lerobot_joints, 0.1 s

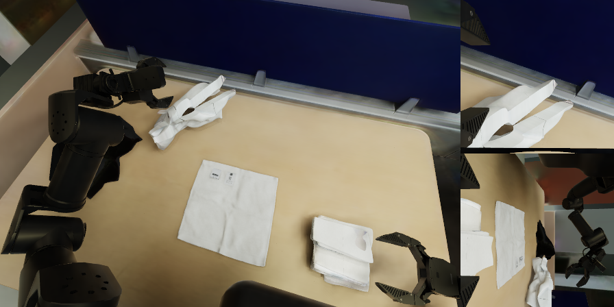R joints 39 -62 -9 -90 -56 -35 87, 251 -297 116, 4 98 -18, 100 -4 0, 108. L joints -21 51 2 -114 -29 32 -69, 583 390 255, 78 -9 -62, -61 -32 -72, 85. Camera 143 65 767, 43 12 -89, 26 -97 0
{"right_j1.pos": 39.5, "right_j2.pos": -62.1, "right_j3.pos": -8.6, "right_j4.pos": -89.5, "right_j5.pos": -55.5, "right_j6.pos": -35.1, "right_j7.pos": 87.3, "right_grip.pos": 100, "left_j1.pos": -21.3, "left_j2.pos": 50.8, "left_j3.pos": 1.9, "left_j4.pos": -113.7, "left_j5.pos": -29.0, "left_j6.pos": 32.4, "left_j7.pos": -68.6, "left_grip.pos": 79}

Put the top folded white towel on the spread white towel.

{"right_j1.pos": 36.8, "right_j2.pos": -60.9, "right_j3.pos": -5.8, "right_j4.pos": -89.1, "right_j5.pos": -54.6, "right_j6.pos": -35.0, "right_j7.pos": 86.9, "right_grip.pos": 83, "left_j1.pos": -21.3, "left_j2.pos": 50.8, "left_j3.pos": 1.9, "left_j4.pos": -113.7, "left_j5.pos": -29.0, "left_j6.pos": 32.4, "left_j7.pos": -68.6, "left_grip.pos": 80}
